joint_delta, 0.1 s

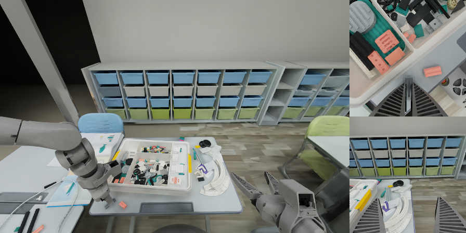R joints -129 2 8 -163 5 -17 6, 334 -254 213, 92 1 -38, 2 -100 0, 119. L joints -70 73 155 -124 -89 53 11, 322 327 21, 2 -1 -100, -68 -73 0, 10. Base. Camera 44 26 667, 84 1 -55, 1 -100 0

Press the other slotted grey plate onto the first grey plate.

L505497499502504495497496
